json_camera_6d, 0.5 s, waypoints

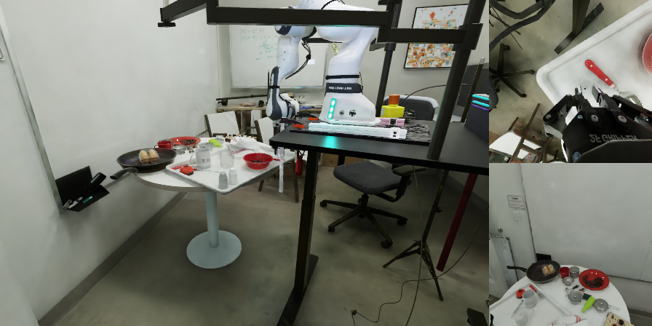R 205 -57 1406, 2 94 33, -94 12 -31, 28. Camera 473, -1 -94 -35
{"arm": {"position": [0.205, -0.057, 1.406], "rotation": [0.330, 0.304, -0.894, -0.944, 0.124, -0.306], "gripper": 0.028}}

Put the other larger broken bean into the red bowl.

{"arm": {"position": [0.203, -0.044, 1.416], "rotation": [0.330, 0.322, -0.887, -0.944, 0.126, -0.305], "gripper": 0.028}}
